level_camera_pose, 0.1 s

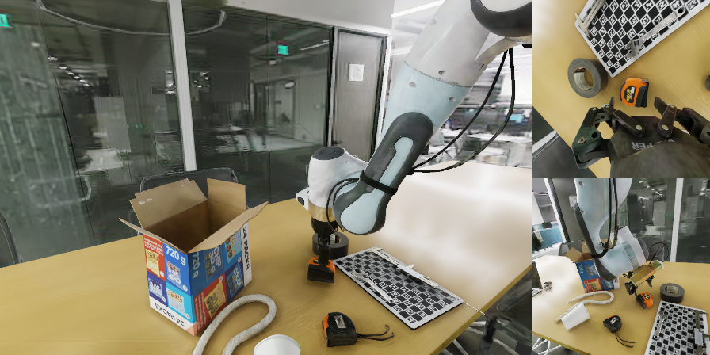R 160 441 670, 8 95 29, -20 30 -93, 88. Camera 526, -1 29 96, 100 2 0
R540610418508595529480530407088

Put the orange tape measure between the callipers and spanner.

R540622419506596527479528406088
